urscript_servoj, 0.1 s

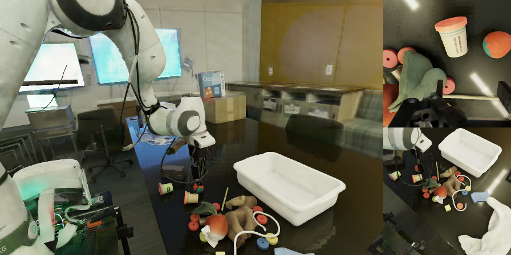R joints 15 34 4 -121 -15 155 72, 544 191 110, 4 -5 -100, 65 76 -1, 72. Camera 261 -432 555, 36 88 -30, 92 -40 -7
servoj([0.2656, 0.5858, 0.0703, -2.1118, -0.2561, 2.7131, 1.2559])
rq_move(46)

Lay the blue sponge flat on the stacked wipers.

servoj([0.1961, 0.5826, 0.0739, -2.1243, -0.2535, 2.7357, 1.1727])
